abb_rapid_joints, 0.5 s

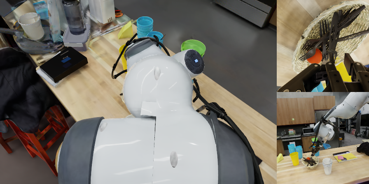R joints 21 -2 20 -137 58 152 -56, 405 -407 109, 57 -7 -82, 56 76 33, 24. Camera -12 23 813, 46 -42 -78, -69 -73 -1
MoveAbsJ [21.4,-2.0,19.7,-137.2,58.3,152.0,-56.2], vmax, fine, tool0;
g_MoveTo 24.5;

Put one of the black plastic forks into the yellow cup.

MoveAbsJ [23.2,6.4,21.3,-134.5,63.2,159.0,-61.7], vmax, fine, tool0;
g_MoveTo 24.6;
